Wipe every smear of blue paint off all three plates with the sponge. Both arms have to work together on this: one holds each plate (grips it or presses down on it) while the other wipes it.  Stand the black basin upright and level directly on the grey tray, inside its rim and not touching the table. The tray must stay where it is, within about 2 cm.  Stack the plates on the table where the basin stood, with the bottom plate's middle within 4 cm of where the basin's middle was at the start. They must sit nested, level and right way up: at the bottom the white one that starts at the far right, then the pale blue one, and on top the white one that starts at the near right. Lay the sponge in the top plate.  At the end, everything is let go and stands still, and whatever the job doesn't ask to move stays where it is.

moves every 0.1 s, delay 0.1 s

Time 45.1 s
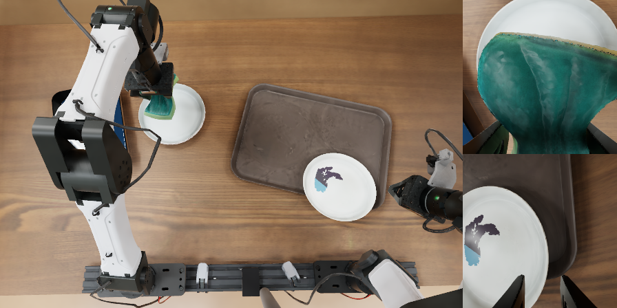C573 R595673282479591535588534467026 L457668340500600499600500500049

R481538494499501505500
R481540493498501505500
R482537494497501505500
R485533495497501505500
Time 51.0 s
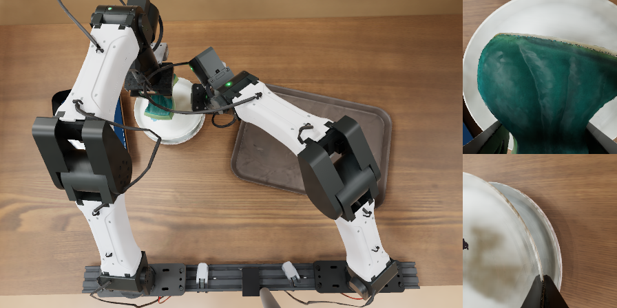C573 R481682344463586536593536511003 L457668340500600499600500500049

R499501502
hold
R499499501
R499498501
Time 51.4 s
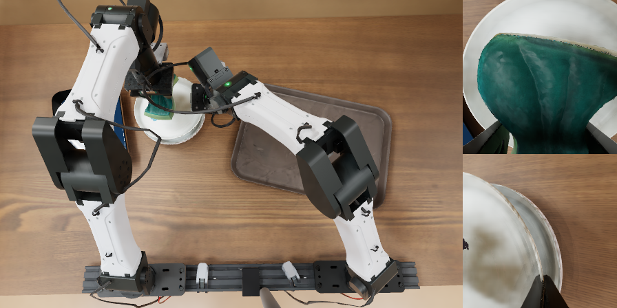C573 R480682344463586536593535511003 L457668340500600499600500500049

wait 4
L499505501500504500500
L497510502500507499500
L494521502499515498500
L492532503499521497500
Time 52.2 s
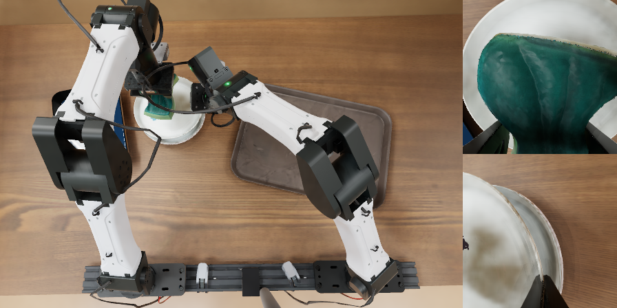C573 R480682344463586536593536511003 L457668341500600500600500497048

L490540498496521498500
L491541495495519497500
L496536494496514497500
L499532494497509497500
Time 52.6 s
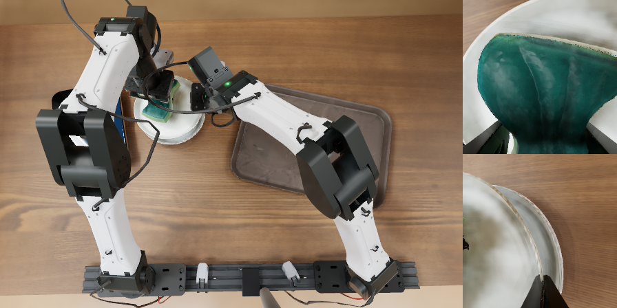C573 R480682344463586536593536511003 L454678343501600500598499480048

L500522488497505498500
L499516483497503498500
R499498500 L501511480496502498500
R499493502 L504504480497502498500
